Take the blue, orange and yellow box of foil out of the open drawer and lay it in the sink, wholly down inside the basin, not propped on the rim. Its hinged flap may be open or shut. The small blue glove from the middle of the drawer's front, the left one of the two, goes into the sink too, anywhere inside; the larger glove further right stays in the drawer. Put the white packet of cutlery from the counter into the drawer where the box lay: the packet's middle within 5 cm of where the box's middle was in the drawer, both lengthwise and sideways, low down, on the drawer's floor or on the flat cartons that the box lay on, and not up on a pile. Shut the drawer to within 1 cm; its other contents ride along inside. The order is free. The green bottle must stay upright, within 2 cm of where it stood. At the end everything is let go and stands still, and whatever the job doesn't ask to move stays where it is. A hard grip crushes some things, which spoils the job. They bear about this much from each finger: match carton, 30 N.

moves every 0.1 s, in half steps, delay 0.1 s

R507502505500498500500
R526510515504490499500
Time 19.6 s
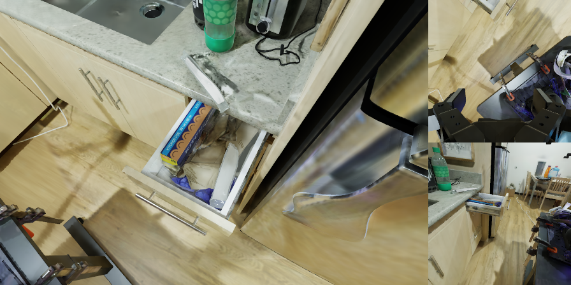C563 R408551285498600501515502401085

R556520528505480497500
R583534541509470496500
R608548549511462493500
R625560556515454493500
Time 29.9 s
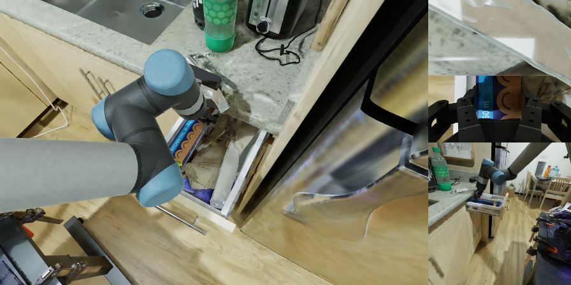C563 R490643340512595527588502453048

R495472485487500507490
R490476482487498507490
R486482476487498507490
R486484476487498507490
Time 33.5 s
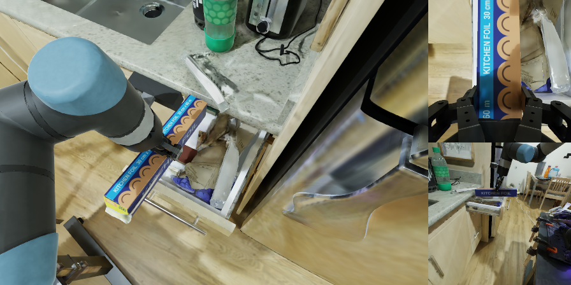C563 R470616303509598520588502453049

R496472493511500495490
R498472492511500495490
R499472494509500496490
R499472494507500496490
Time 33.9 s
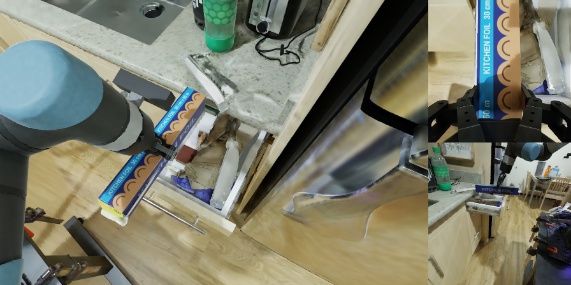C563 R470611302512596527588502453049

R499470494507500496490
R499470494507500496490
R499482496
R500494498
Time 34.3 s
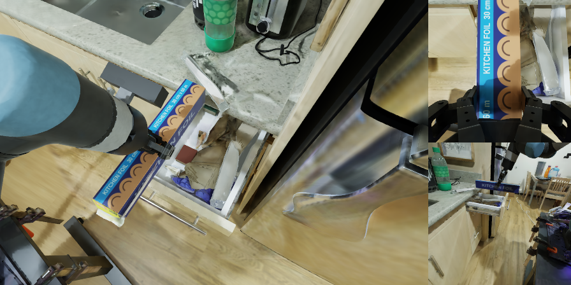C563 R470605301515594531588502453049

R498504498
R500504498
R500504498
hold
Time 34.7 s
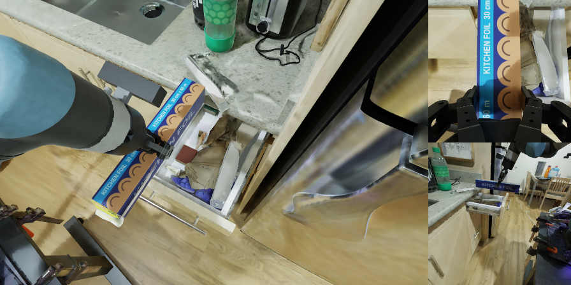C563 R470605301514594531588502453049

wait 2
R502500510500496500490
R508494535500490500490
R517486574500478498490
R522478616501466496490
R519474658501454496490
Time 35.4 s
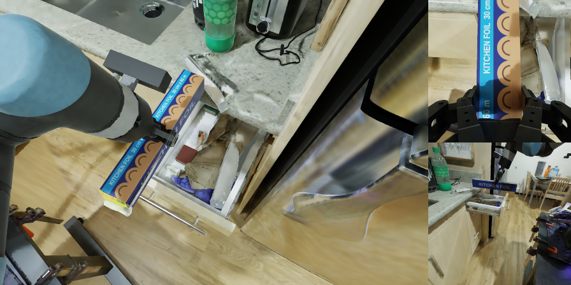C563 R472603312512594532593501463049

R509474693503446495490
R492476725503440493490
R468482747505436493490
R441488764503432493490
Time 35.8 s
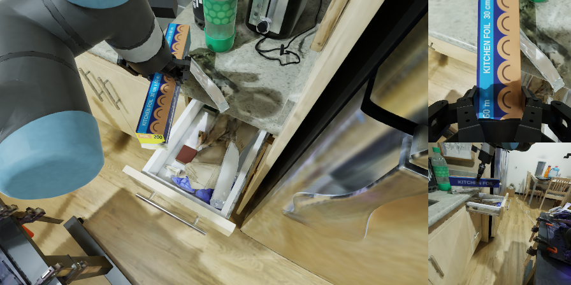C563 R472599349503593536600498497049

R409498769505432493490
R380506765505432493490
R354512752505434495490
R337516730505436495490
